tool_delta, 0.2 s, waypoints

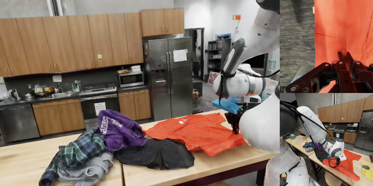R 452 437 691, 0 100 -2, -26 1 97, 9. Camera 576, -3 26 97, 100 10 0

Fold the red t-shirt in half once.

R500500494499500500491
